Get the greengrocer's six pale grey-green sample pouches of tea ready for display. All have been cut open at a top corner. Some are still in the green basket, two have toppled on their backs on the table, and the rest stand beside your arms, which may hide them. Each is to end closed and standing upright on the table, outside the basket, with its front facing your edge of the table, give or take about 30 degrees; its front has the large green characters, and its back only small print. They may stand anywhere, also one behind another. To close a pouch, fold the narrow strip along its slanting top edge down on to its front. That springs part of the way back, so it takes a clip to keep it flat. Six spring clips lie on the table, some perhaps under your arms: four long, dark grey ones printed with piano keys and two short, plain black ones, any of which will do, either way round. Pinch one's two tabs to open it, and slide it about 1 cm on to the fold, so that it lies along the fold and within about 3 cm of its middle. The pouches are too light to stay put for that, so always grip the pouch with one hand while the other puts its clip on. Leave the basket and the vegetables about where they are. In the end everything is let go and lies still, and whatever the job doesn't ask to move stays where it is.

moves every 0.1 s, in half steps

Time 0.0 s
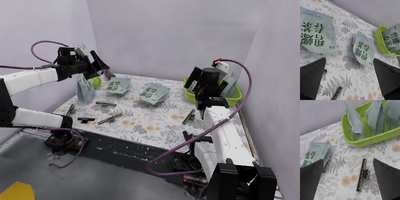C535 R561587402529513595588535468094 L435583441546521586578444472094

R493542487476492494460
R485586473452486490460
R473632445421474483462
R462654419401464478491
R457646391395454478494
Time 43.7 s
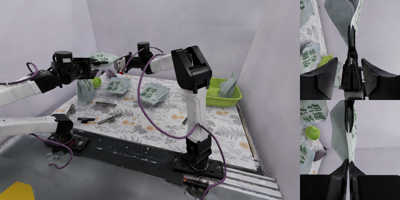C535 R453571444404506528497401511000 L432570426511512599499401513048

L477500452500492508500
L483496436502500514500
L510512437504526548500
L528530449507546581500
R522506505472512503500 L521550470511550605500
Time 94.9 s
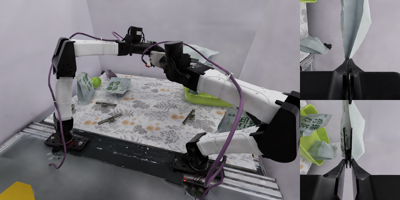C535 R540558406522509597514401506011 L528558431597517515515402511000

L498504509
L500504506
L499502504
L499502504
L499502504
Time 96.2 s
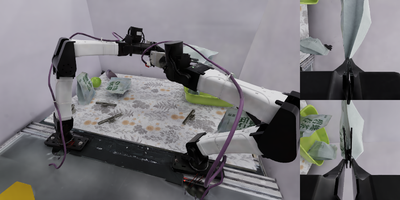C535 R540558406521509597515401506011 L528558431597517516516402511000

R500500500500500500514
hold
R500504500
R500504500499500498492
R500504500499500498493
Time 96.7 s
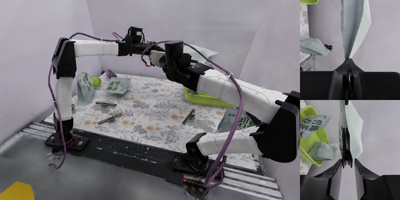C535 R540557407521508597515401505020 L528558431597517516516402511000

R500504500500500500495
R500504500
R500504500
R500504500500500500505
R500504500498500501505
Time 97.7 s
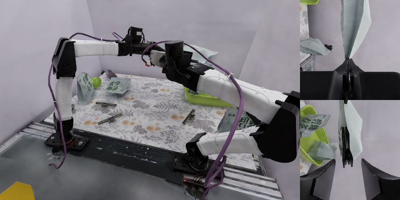C535 R540557406522508597515401505048 L528558431597517516516402511000

R514510457495512497500
R512514435495512495500
R514516420495516495500
R506514420491512498500
R504510429489512499500
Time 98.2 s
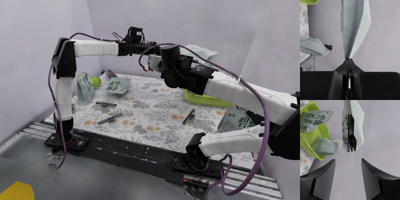C535 R538558397522509597515401506048 L528558431597517516516402511000

R530500480486520502500 L484536510476494521500
R557496527485530506500 L468574521454488539500
R598506557483542505500 L430606539425474559500
R610506564483542507500 L399618557407462570500
R601500552487532507500 L373612560399454574500
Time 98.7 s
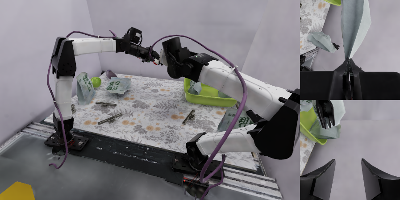C535 R554560400546520586520403511048 L518569436588544517535415540000

R589494541494526508500 L361610553398450574500
R567488526498518507500 L357614538397450573500
R554482517502514506500 L355618522395452571500
R532482510503508503500 L355612524401454563500
R522482507503506503500 L356600527408456557500
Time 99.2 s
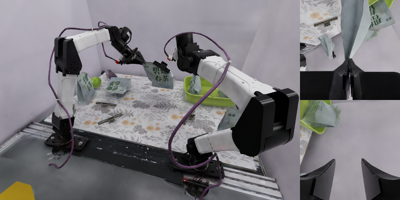C535 R567561404558525577524404512048 L495580447565575511538455581000

R509482504 L379592534419460546500
R503482503 L403588532427464538500
R501482502 L456588514443478527500
R501484502 L498586494454488520500
R501484502 L522572480465496515500
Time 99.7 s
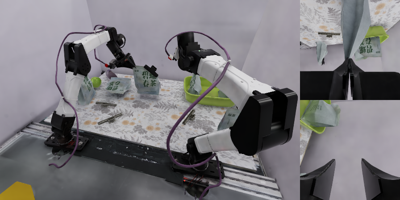C535 R568561404559525577525404512048 L479592459548587498524489597000

R501484502 L528558474470500512500
R500486500 L523544471475502509500
R500492500 L518536473477502508500
L508534475479500508500
L505532478479500508500
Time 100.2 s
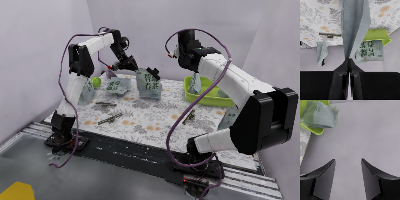C535 R568559405559524577526404510048 L482595458547588495525492597000

L505532478479500508500
L505532478479500508500
L505532478479500508500
L504532476479500508500
L502528477481500507500
L501518479485500504500
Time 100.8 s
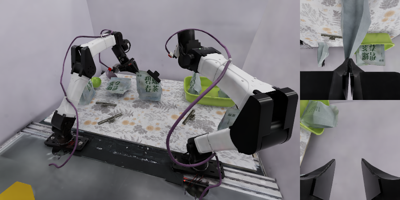C535 R568559405559524577526404510048 L483599457544589490525499597001

L498506486492500502500
L498498492
L499496498
L501496498
L501496498
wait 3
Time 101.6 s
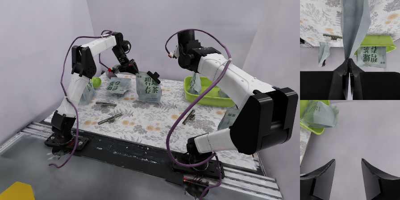C535 R568559405559524577526404510048 L483600455544589487524502597001

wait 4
L499506502503500505500
L499514504505498513500
L505522505508498514500
L510530506508498516500
L512532507508500514500
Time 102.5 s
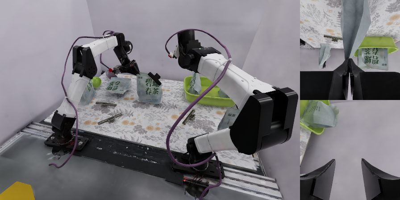C535 R568559405559524577526404510048 L484601454541590487525502597001

L511536510508498514500
L505536511505498511500
L501538510503498510500
L497530513502498508514
L495522514506498507508
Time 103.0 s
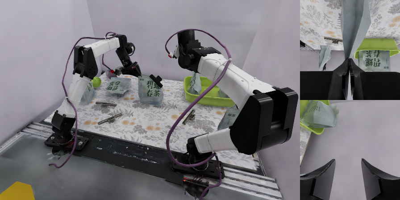C535 R568559405559524577526404510048 L486603453540591487525503597006

L493518514504498507519
L491518513504498507510
L493512512506498507532
L492510510506500507523
L488504509506500507516
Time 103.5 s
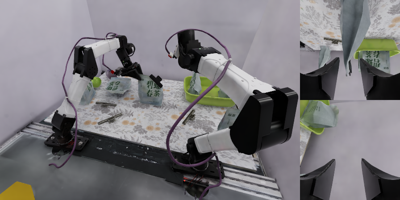C535 R568559405559524577526404510048 L487604453540591487525503597041

L484498508506500507500
L475484509507500504500
L469468506507500504500
L466450511513500501500
L462432520518498497500
L464442520516498498500
L470460512512500499500
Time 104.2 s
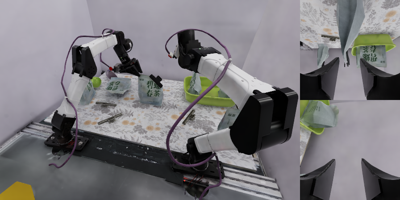C535 R568559405559524577526404510048 L485598455542590491524498597042

L476476504507502502500
L482488501505502503500
L482490503505502505500
L485492504505502503500
L485492504505502503500
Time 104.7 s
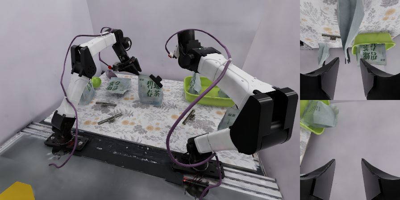C535 R568559405559524577526404510048 L483596455542590492525497597042

L487494505
L489496505
L495498503
hold
hold
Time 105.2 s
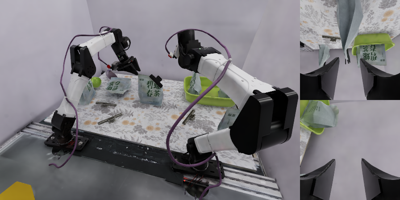C535 R568559405559524577526404510048 L482596456541591493525496597042

hold
hold
hold
hold
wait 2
R486510533506494521500
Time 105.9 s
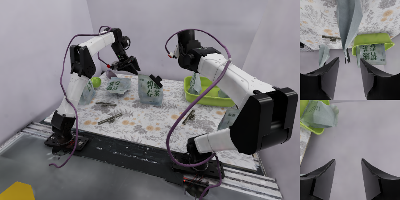C535 R568559405559524577526404510048 L482595456541591494525495597042

R472518565511488543500
R460532622516488570500
R454544663518490591500
R460564686514494602500
R467576689513496606500
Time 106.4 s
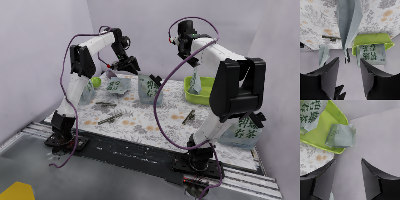C535 R565565430547539579561421502048 L482595456541591494525495597042

R480584675512500609500
R485582665512504610500
R498590660510510609500
R509602653508512608500
R520602625504512594500
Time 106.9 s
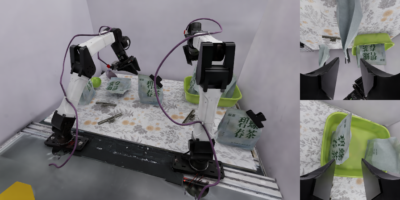C535 R570582462527557578595470489048 L482595456541591494525495597042

R526594601503512582500
R520566567502508562500
R515542550503506545500
R506520530503502528500
R503510518502498516500
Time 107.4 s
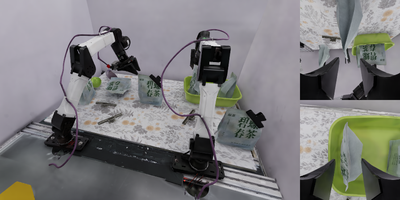C535 R577595474517563575598499479048 L482595456541591494525495597042

R498506509501496510500
R497504505502496506500
R497506503502496506500
R497506503499496504500
R497506503499496504500
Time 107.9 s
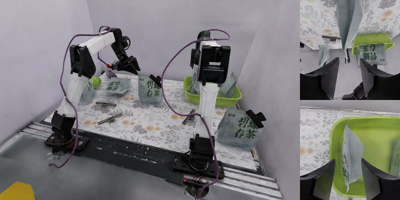C535 R577595475516563576598501479048 L482595456541591494525495597042

R497506503499496504500
R499506502
R499504502
hold
hold
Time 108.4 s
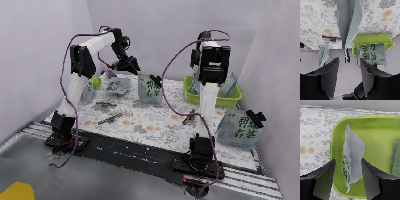C535 R577595475514564576598502480048 L482595456541591494525495597042

hold
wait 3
R501500504
R502502508498500501500
R504504522
R506506531
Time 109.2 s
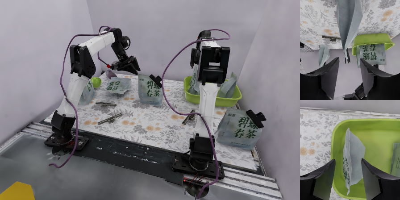C535 R577595476514563576598503480048 L482595456541591494525495597042

R507520544498502501500
R508532547
R507538542
R503536536498500501500
R500526523
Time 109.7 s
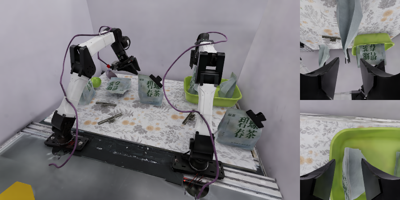C535 R579599486514564576598503480048 L482595456541591494525495597042

R498514515
R497502511
R498498507
R497498505
R497502503
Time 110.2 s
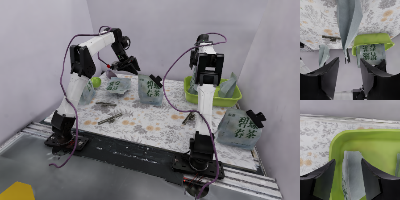C535 R580601488514564576598503480048 L482595456541591494525495597042

R497502503
R497502503
R497502503
R497500503
R497500503
R497500503
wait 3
R501498502502500499460
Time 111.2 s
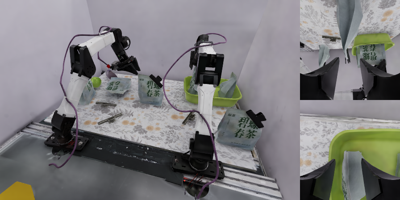C535 R580602488513564576598503480043 L482595456541591494525495597042

R501498502502500499460
R501498502502500499463
R501498502502500499492
hold
hold
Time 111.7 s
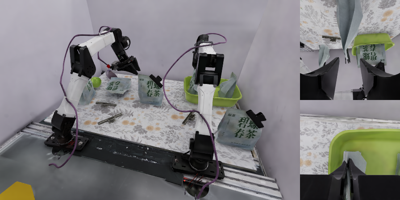C535 R580602488514564576598503480001 L482595456541591494525495597042

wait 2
R499490498
R498480494
R499448496506500498500
R499416498512500497500
R501382502521500494500
R502366506530500494500
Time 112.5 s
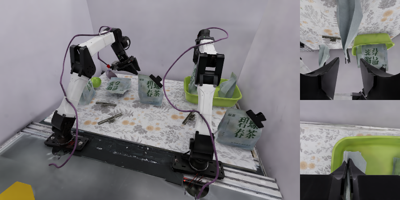C535 R580592489515558580598503480001 L482595456541591494525495597042

R498384494525500493500
R496388485523498494500
R463386446511486493500
R432380406498476492500
R408376371491468490500
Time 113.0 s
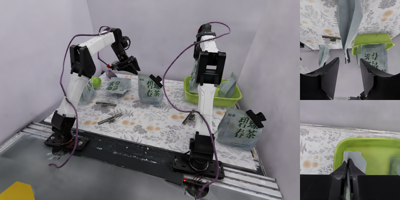C535 R577583485513556582599502483001 L482595456541591494525495597042

R392382355485462490500
R390408347481460491500
R399432344479460491500
R408460340473462493500
R414470338473462493500
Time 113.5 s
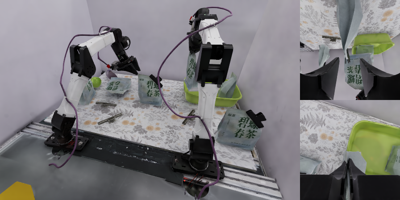C535 R559568461499563578600498504001 L482595456541591494525495597042

R413468341478458493500
R408472340480456493500
R401478344482450494500
R395484352484446496500
R382498372487440497500
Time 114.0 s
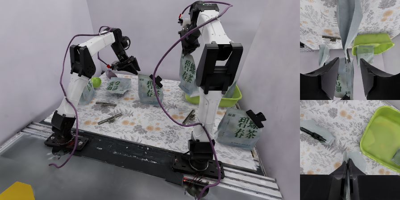C535 R542563438481569570596496529001 L482595456541591494525495597042

R374510388489438499500
R362522414494434502500
R356528432499434504500
R353530454503436505500
R351524475511438510500
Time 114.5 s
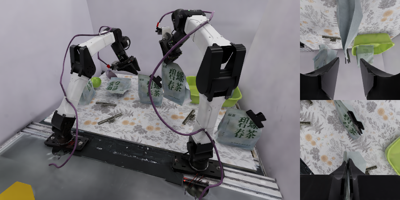C535 R516571424457573553578500563001 L482595456541591494525495597042

R351520485513440511500
R350524490514442513500
R351532485512444513500
R350546481509444512500
R355556468507446513500
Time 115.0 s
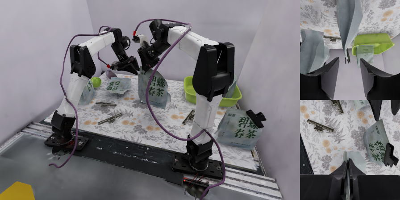C535 R491578421438567541556501583001 L482595456541591494525495597042

R359558458507446513500
R382556452505452511500
R400552452505456511500
R449552462504468507500
R486550469502480506500
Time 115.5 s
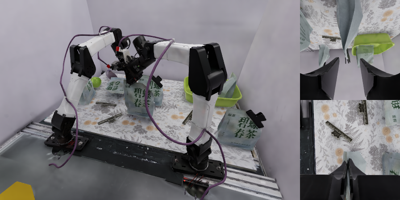C535 R470593412427565522531503595001 L482595456541591494525495597042

R508538477501488502500
R515518479501492504500
R512490484505492505500
R511476487506494507500
R508472492506494507500
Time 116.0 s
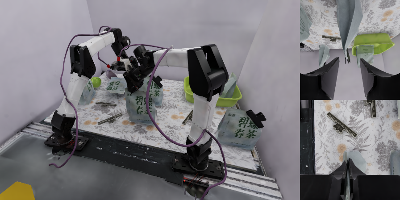C535 R471602409428567518529505596001 L482595456541591494525495597042

R508474492506494507500
R508476492503494505500
R508478492503496505500
R506474492503496505500
R506474492503496505500
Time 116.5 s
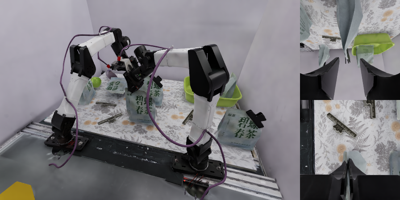C535 R472601409427566519528504596001 L482595456541591494525495597042

R506476492503496505500
R504484493
R502496493
R501506496
R501510498
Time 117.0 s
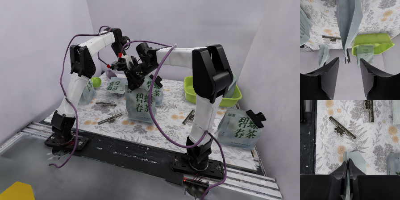C535 R472597408425563519526502596001 L482595456541591494525495597042

R501510498
R501510498
R502510499
R502508499
R500508500
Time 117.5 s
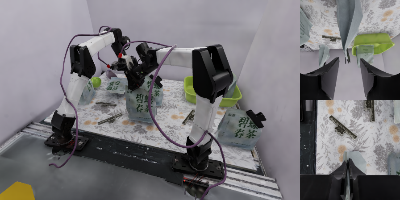C535 R472597408425564518526503596001 L482595456541591494525495597042

R500508500
R501506502
R501506502
R501506502
R501506502
R501506502
R501506502
R500504500
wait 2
